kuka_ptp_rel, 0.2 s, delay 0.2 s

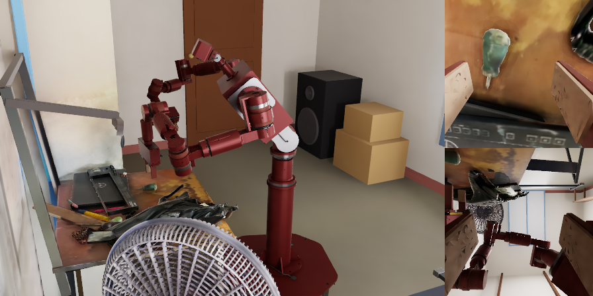R joints 23 52 12 -92 -40 -63 -74, 537 -128 200, -34 86 -39, -93 -36 3, 57. L joints -27 80 -17 -84 -79 98 85, 620 184 102, -3 -10 -100, -40 91 -8, 55. Base. Head 0 63. Camera 479 2014 876, -9 -94 -34, -100 9 0

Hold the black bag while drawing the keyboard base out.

R: GRIP(55.5)
L: PTP_REL {A1 -0.14, A2 0.18, A3 0.24, A4 -0.22, A5 0.01, A6 0.14, A7 0.28}
L: GRIP(54.1)
